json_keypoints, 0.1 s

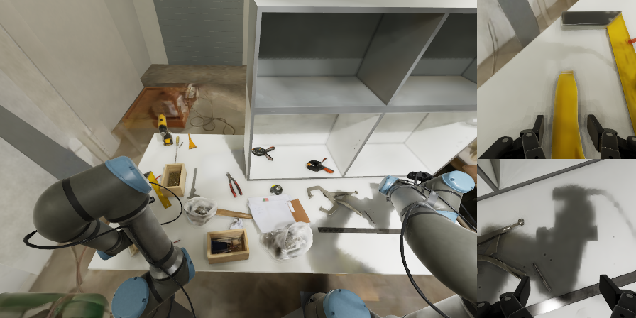R 432 -748 160, 33 -8 -94, -24 -97 0, 87. L 430 536 20, 43 36 -82, 64 -77 0, 58. Camera -88 1 966, 69 2 -73, 4 -100 1
{"right": {"points": [393.1, -738.1, 273.4, 445.4, -695.9, 160.3, 419.2, -800.2, 160.4]}, "left": {"points": [378.2, 492.3, 118.9, 455.6, 506.0, 20.2, 405.1, 566.0, 20.1]}}

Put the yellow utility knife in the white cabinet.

{"right": {"points": [393.0, -738.2, 273.3, 445.2, -696.2, 160.2, 418.9, -800.2, 160.3]}, "left": {"points": [379.4, 493.0, 117.9, 443.9, 522.2, 19.2, 419.3, 551.5, 19.2]}}
